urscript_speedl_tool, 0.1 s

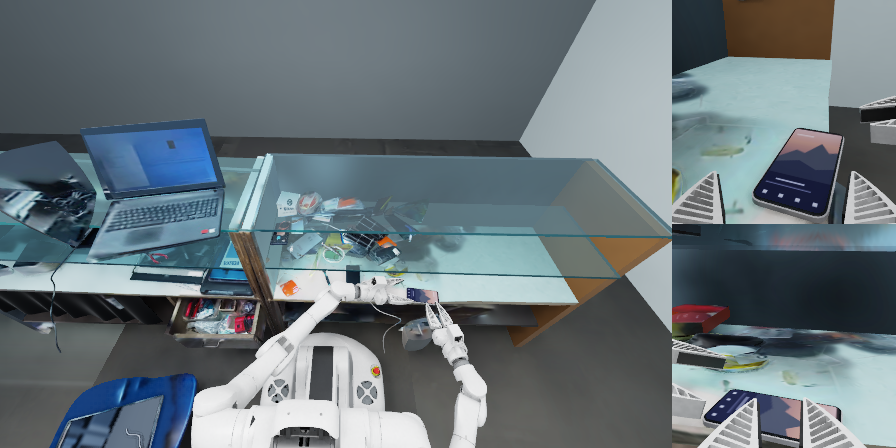R 417 1113 544, -13 18 97, 99 -4 14, 30. L 319 1130 626, 93 31 19, 20 0 -98, 96. Camera 1569, 0 74 68, 100 0 0

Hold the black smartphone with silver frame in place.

speedl(in_tool([0.000, 0.000, 0.000, 0.00, 0.00, 0.00]), a=5) # right
rq_move(190) # right
speedl(in_tool([0.000, 0.000, 0.000, 0.00, 0.00, 0.00]), a=5) # left
rq_move(51) # left
